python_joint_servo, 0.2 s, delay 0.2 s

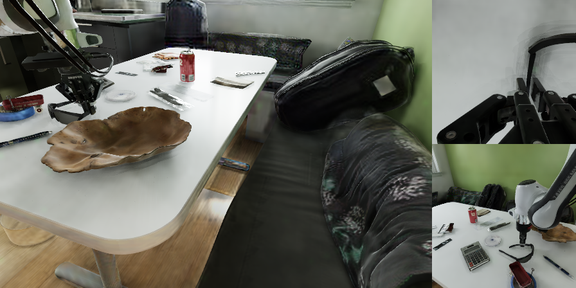R joints 36 36 -13 -119 1 158 -16, 549 204 23, 8 -11 -99, -63 77 -14, 13. Camera 274 -522 328, 66 56 -51, 66 -75 4
arm.servo_j([0.629, 0.622, -0.232, -2.084, 0.025, 2.763, -0.274])
arm.gripper.move(0.013)

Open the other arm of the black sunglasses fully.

arm.servo_j([0.628, 0.625, -0.230, -2.080, 0.025, 2.765, -0.272])
arm.gripper.move(0.000)
